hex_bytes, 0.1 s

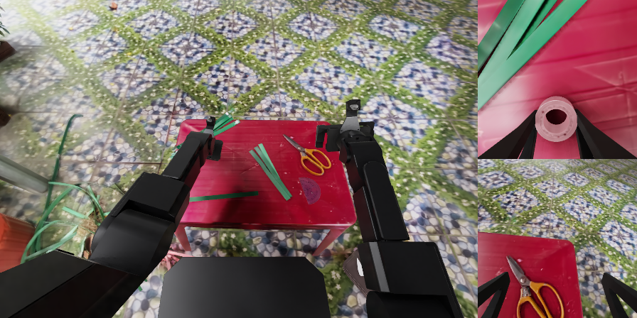R 294 498 397, 8 50 86, 99 -14 -1, 99. L -99 666 412, 6 93 37, 98 0 -18, 40. Base. Camera 679, 0 87 50, 100 0 0

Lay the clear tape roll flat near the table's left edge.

80080080080080080002B8038037EB8017F37FFA8A800800800
